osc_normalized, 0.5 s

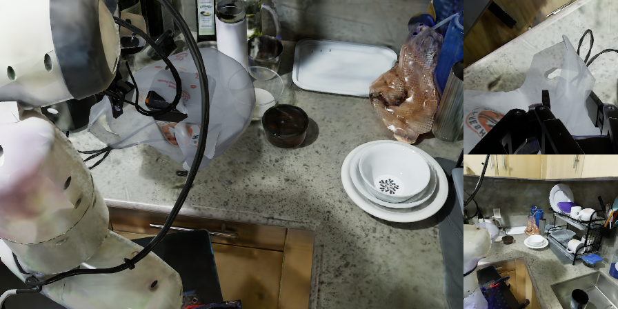R 464 -46 215, 4 2 -100, 78 62 4, 43. Camera -432 -84 1045, 65 -15 -75, -23 -97 0

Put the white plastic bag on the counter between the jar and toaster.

[0.123, 0.231, -0.331, 0.007, 0.000, 0.069, 0.91]
